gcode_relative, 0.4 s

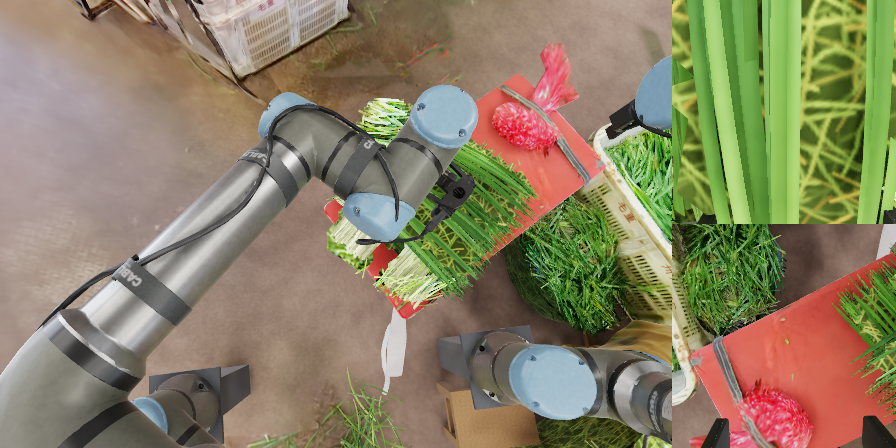R 406 -575 712, 0 1 -100, -4 100 1, 87. L 363 -156 629, -1 3 -100, -66 75 3, 88. Camera 148 -20 1329, 25 -1 -97, -13 -99 -2

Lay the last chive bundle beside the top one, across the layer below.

T2 G91 G1 X0.7 Y1.6 Z0.4 A3.2 B-3.4 C-0.3 S87.6
